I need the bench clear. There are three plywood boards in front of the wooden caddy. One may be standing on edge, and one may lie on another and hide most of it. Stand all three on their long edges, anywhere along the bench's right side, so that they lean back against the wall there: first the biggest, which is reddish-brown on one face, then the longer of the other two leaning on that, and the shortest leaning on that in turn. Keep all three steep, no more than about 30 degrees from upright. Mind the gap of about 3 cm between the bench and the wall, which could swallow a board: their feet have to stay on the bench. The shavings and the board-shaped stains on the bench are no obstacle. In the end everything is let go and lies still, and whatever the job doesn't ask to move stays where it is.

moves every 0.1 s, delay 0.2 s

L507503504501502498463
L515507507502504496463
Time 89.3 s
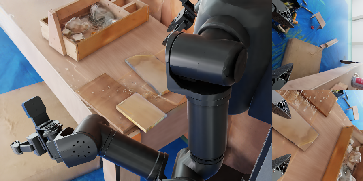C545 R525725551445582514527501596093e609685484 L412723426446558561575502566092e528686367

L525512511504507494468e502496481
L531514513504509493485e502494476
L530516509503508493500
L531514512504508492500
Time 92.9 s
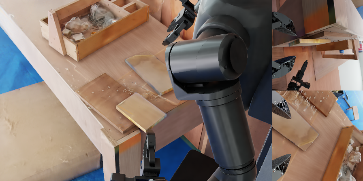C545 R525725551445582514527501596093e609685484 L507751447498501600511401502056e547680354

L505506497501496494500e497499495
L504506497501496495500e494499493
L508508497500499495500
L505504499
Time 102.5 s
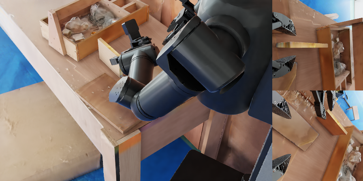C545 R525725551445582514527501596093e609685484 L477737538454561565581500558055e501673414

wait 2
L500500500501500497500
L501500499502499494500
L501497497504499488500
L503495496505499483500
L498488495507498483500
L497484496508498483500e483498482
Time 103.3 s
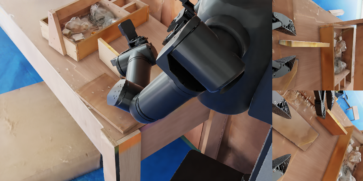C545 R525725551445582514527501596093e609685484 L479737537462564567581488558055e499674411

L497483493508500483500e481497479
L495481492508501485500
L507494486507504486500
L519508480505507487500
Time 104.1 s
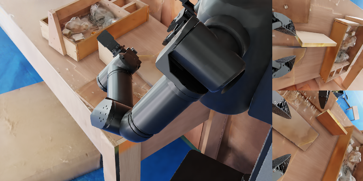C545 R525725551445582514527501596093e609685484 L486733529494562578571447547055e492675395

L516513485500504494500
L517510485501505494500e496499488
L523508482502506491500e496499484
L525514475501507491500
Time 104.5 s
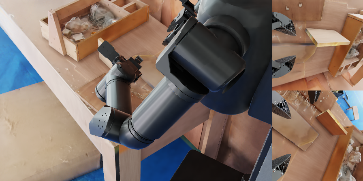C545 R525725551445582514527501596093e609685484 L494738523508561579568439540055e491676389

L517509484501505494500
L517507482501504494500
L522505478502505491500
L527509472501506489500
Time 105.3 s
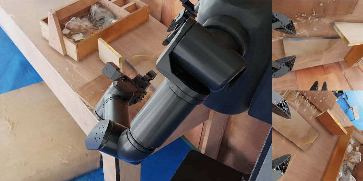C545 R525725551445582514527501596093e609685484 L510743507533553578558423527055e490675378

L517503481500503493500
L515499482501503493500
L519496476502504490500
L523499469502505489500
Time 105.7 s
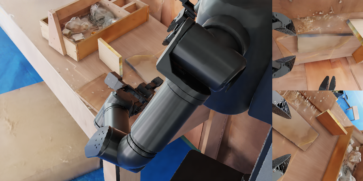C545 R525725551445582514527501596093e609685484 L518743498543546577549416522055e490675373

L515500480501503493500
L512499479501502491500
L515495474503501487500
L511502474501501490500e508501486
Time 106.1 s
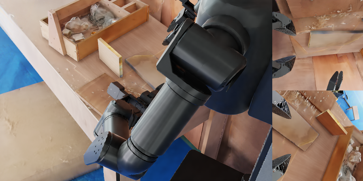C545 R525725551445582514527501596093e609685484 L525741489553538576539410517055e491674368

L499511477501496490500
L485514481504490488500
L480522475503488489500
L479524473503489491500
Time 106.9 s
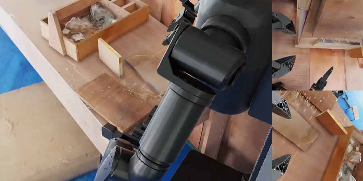C545 R525725551445582514527501596093e609685484 L520748470547513587508401510055e497676359

L488513480501494498500
L490511480501494499500
L487508474503493498500
L486514466502493498500
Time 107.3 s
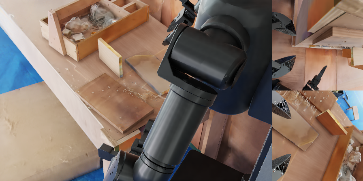C545 R525725551445582514527501596093e609685484 L514753461539507592503400507055e500676357

L490510478501495499500
L493507482501496500500
L493504483502497500500
L494506481501497500500
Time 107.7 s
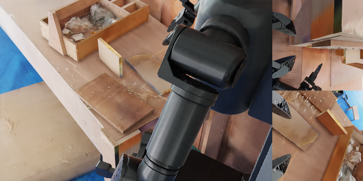C545 R525725551445582514527501596093e609685484 L510756451531503595500400504055e503677355

L495505485501497500500
L498504490
L498503493
L498501494501499501500
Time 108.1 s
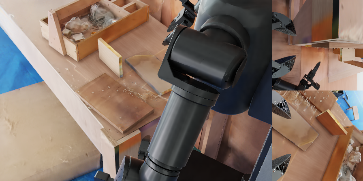C545 R525725551445582514527501596093e609685484 L508757445528501596499400502055e504677355

L498501492
L498502492501498500500
L498502493
L499502494
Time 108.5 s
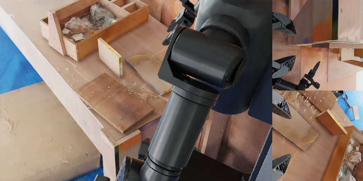C545 R525725551445582514527501596093e609685484 L507758443527500596500400500055e504677354

L498500495
L498501496
L499501497
hold
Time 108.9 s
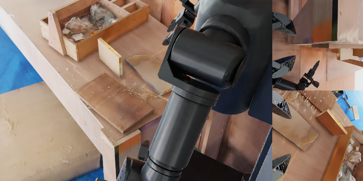C545 R525725551445582514527501596093e609685484 L507758441526500597500400500055e505677354

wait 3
R497500500500499500500e499500501
R489501499502496500500e495501502
R476503497504493500500e489502505
R463504494505489500500e483502507
R451504491507485500500e477502510
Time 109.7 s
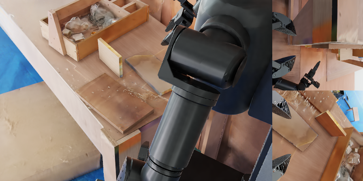C545 R522725551444582514523499597093e608685485 L507758440525500597500400500055e505677354

R441504487509481499500e473502512
R433503481511478499500e469501514
R426500475513475500500e466499515
R423499471516472499500e464497516
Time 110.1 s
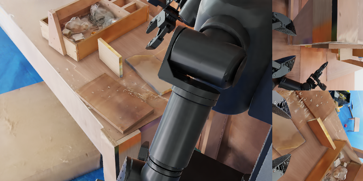C545 R501727547442581511501487599093e599686489 L507758440525500597500400500055e505677354

R422499465519469499500e461494518
R423499458520467499500e460492518
R429501454522466497500e460489518
R435503453524465497500e459486519
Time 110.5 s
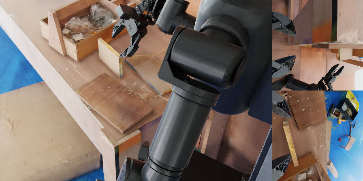C545 R470726534439579505461464585093e584684495 L507758440525500597500400500055e505677354

R444507454525464496500e461483518
R456513459526465495500e462481518
R467517467527465494500e464479517
R479523476527466491500e466477516
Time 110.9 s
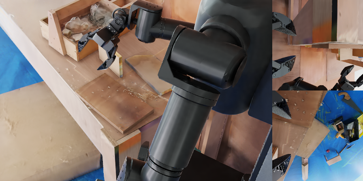C545 R445729515441581502426445539093e569678502 L507758440525500597500400500055e505677354

R489526491527469490500e468476515
R497527504526471489500e471475514
R504526518525474488500e474475512
R509523530523478487500e477476511
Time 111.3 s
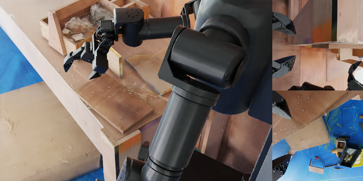C545 R438738506449586506415452479093e556669508 L507758440525500597500400500055e505677354

R513519538521482487500e480477510
R514513541519485488500e484480508
R514508540517488490500e487482507
R512504536513491491500e490485506
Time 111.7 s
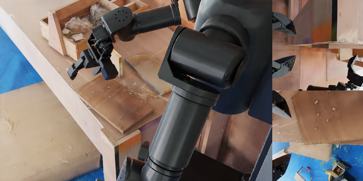C545 R442747517462590520421479442093e547660512 L507758440525500597500400500055e505677354

R511502529510494493500e493489504
R505500519506497496500e496494502
R502500508502498498500e498498501
R500499502
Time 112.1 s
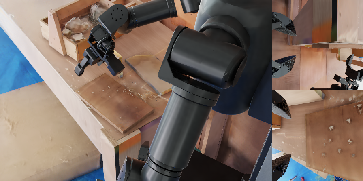C545 R447749529469590531427499431093e543655514 L507758440525500597500400500055e505677354

hold
hold
hold
hold
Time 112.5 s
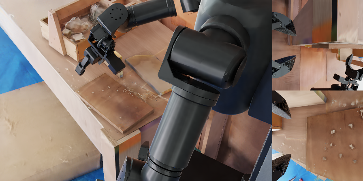C545 R447749530470590531428500431093e543655514 L507758440525500597500400500055e505677354

R500506500500500500468
R500512500500501500468
R501516500500501500473
R502517500500500500488
R503517501
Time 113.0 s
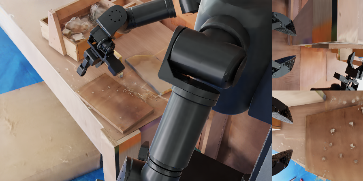C545 R447752530469590531428500431068e542655512 L507758440525500597500400500055e505677354

R502516500
R502512500
R505507497
R509505494
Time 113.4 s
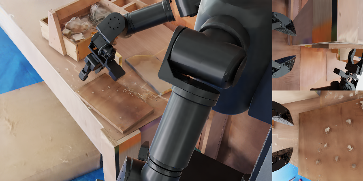C545 R447758530469590531428499431061e540656508 L507758440525500597500400500055e505677354

R507504493
R503502490500498500500
R500500488500496500500
R501501485500494500500
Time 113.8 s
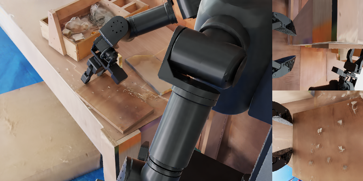C545 R449759528469590532428500431061e542658509 L507758440525500597500400500055e505677354

R503503485500495499500
R503504483499494499500e501498504
R503505481499493499500e501498504
R504504481500492499500
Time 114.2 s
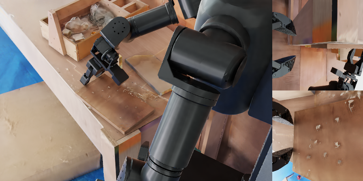C545 R448758524467589530432500427061e543658510 L507758440525500597500400500055e505677354

R504505480500493499500
R504505482499494498500
R505506481499494498500
R506506478499493498500
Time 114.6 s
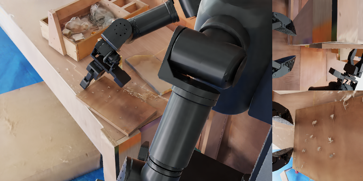C545 R448758519464589528438500421061e544658511 L507758440525500597500400500055e505677354

R506507476499492499500
R507507478499493499500
R508507482499494498500
R509508481499494498500
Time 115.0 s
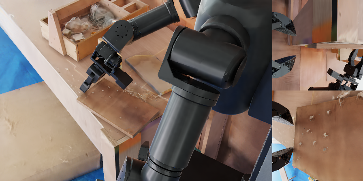C545 R447757513462589525444500417061e544658512 L507758440525500597500400500055e505677354

R510508479499493498500
R511509475498492497500
R512510474498492497500
R500500500500500500500
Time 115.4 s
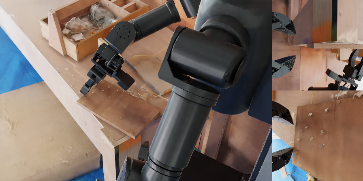C545 R447757509460588524449500414061e545658513 L507758440525500597500400500055e505677354

R500500500500500500500
R501501501
R502501498
R501501499
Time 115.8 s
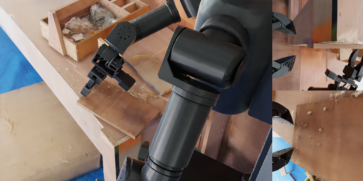C545 R448757508460589523451500413061e545658513 L507758440525500597500400500055e505677354

hold
R501501500
R501501500
R502495500
R502489499
R500489499
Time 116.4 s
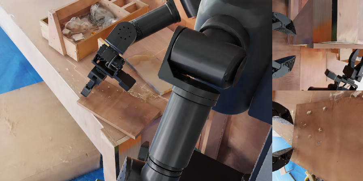C545 R448757507460589522452500412061e545658513 L507758440525500597500400500055e505677354

R499487498
R501485498
R500483498
R499485498
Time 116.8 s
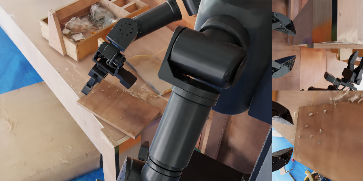C545 R449753506460589523452501412061e547657515 L507758440525500597500400500055e505677354

R499485498
R500484499
R499487499
R499493500
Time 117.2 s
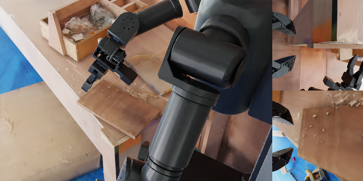C545 R450747505460589522452501412061e548657518 L507758440525500597500400500055e505677354

R499497500
R499498501
R499498501
R499498501
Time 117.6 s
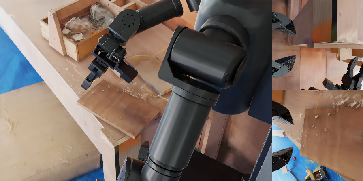C545 R450745505460589522452501412061e548656519 L507758440525500597500400500055e505677354

R499498501
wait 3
R499499496497502501500e502502501
R495495486489506504500e508506501
R490489476478513508500e517513502
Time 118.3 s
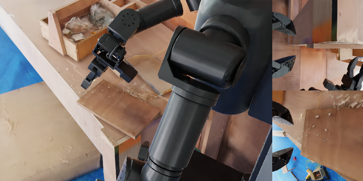C545 R449744505460589522452500412061e549657519 L507758440525500597500400500055e505677354

R486480476469520512500e525518503
R483469487465526515500e532521504
R483460508464531516500e538522504
R486454532464534517500e541521503
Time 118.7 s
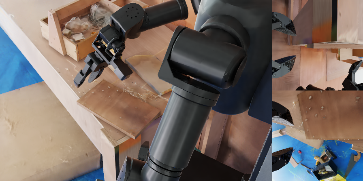C545 R444737497450586502437465431061e556661520 L507758440525500597500400500055e505677354

R494454557467536517500e544519503
R506459574471536515500e544516502
R516467579476533513500e541512501
R522475574482528510500e536508501
